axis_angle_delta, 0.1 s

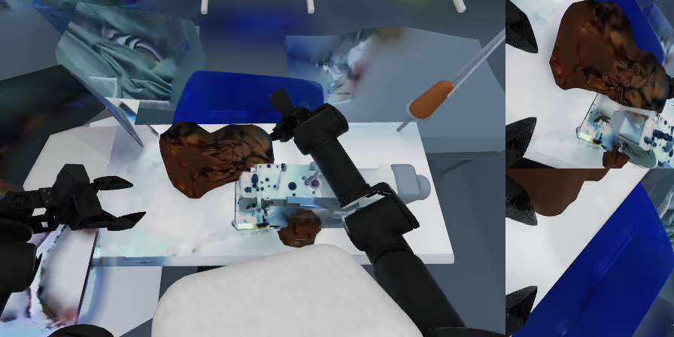R 629 -34 33, 37 40 -84, 70 -71 -3, 80. L 310 317 224, 34 -51 -79, -83 -56 0, 82. Camera 158 13 867, 36 1 -93, 3 -100 0

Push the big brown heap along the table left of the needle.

right position: -0.6 1.8 0.0; rotation: -0.61 -0.22 0.76 0.7; gripper: 7.9
left rotation: 0.51 -0.53 0.67 0.1; gripper: 8.2
